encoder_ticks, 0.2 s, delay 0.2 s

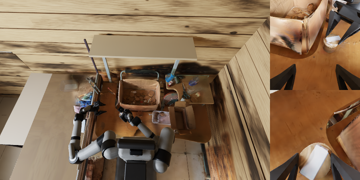R joints 11 15 -54 -129 -20 64 -20, 332 148 121, 36 62 -70, 86 -51 0, 49. L joints 38 65 44 -119 38 2 -80, 356 294 200, 23 -84 -50, -96 -27 0, 62. Camera -96 -1 1373, 48 3 -88, 4 -100 -1
2169,2216,1439,586,1818,2777,1820,49,2485,2791,2544,698,2485,2071,1137,62

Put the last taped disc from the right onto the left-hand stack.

2169,2218,1442,583,1820,2771,1822,44,2485,2791,2544,698,2485,2071,1137,63
